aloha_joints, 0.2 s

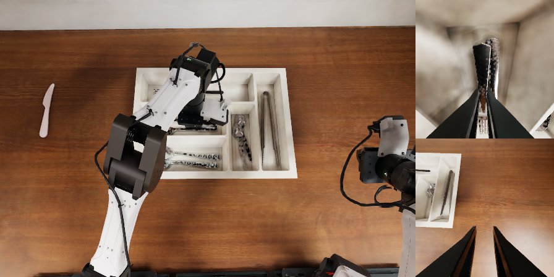R joints -27 61 52 -49 -16 -24, 264 -328 184, 57 2 -82, 2 -100 0, 29. L joints -25 139 119 -70 -4 70, 427 67 16, -2 7 -100, -100 8 3, 12. Camera 30 35 886, 37 -2 -93, -2 -100 1
[-0.439, 2.428, 2.073, -1.228, -0.070, 1.229, 0.13, -0.468, 1.068, 0.914, -0.863, -0.279, -0.417, 0.31]

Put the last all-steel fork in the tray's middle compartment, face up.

[-0.438, 2.421, 2.076, -1.232, -0.070, 1.221, 0.00, -0.468, 1.068, 0.914, -0.863, -0.279, -0.417, 0.32]
